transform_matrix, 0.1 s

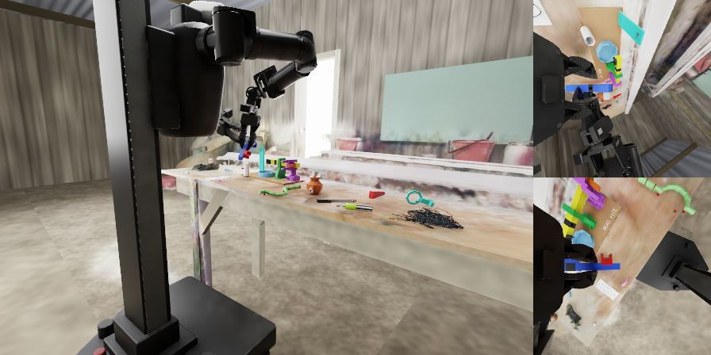R 361 57 164, -2 26 -97, -45 86 24, 18. L 416 112 215, 24 -90 -38, -43 -44 79, 45. Camera -577 -840 258, 76 62 -18, 63 -77 0
right matrix: -0.895 -0.446 -0.020 0.361 -0.436 0.863 0.256 0.057 -0.097 0.237 -0.967 0.164; gripper: 0.018
left matrix: 0.874 -0.425 0.237 0.416 0.027 -0.444 -0.896 0.112 0.486 0.789 -0.377 0.215; gripper: 0.045

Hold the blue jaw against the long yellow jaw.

right matrix: -0.894 -0.448 -0.019 0.361 -0.437 0.862 0.256 0.058 -0.098 0.237 -0.966 0.164; gripper: 0.004
left matrix: 0.874 -0.426 0.236 0.416 0.026 -0.443 -0.896 0.112 0.486 0.789 -0.376 0.215; gripper: 0.046
